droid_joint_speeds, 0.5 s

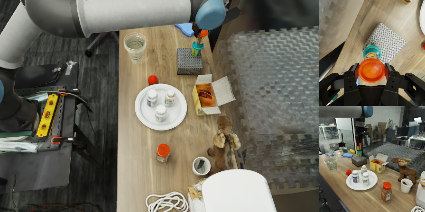R joints -175 -42 42 -85 -83 65, 772 232 196, -8 12 -99, -87 -50 1, 47. Camera 535 -404 827, 6 44 -89, 100 -7 3

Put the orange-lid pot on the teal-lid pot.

[0.00, 0.00, 0.05, -0.04, 0.00, 0.00, 0.92]
